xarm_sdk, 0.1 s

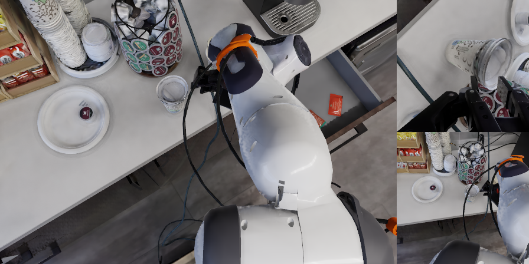R 490 -162 179, 38 49 -79, 49 62 62, 31. Camera 163 25 1086, 23 -13 -96, -49 -87 0
arm.set_servo_cartesian([490.3, -161.9, 179.4, 141.7, -0.4, 141.9])
arm.set_gripper_position(294)

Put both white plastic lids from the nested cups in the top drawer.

arm.set_servo_cartesian([477.5, -146.2, 184.8, 144.7, -2.0, 128.9])
arm.set_gripper_position(302)
